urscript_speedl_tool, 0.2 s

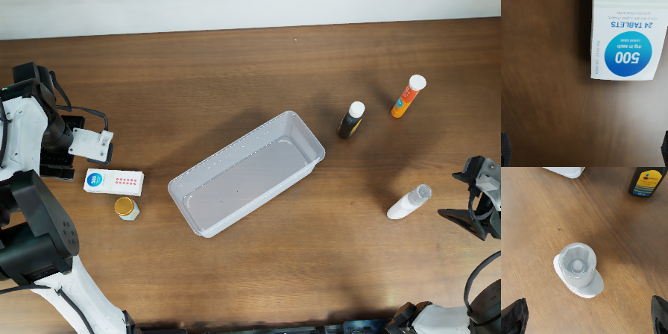R 367 725 219, -59 72 37, 50 -4 87, 73. L -383 815 332, -12 99 1, -6 0 -100, 92. Camera 893, 0 93 36, 100 0 0

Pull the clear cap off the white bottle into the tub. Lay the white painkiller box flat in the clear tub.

speedl(in_tool([0.008, -0.004, 0.067, 0.04, 0.04, 0.01]), a=5) # right
rq_move(68) # right
speedl(in_tool([0.091, 0.073, 0.020, -0.04, 0.30, 0.06]), a=5) # left
rq_move(19) # left
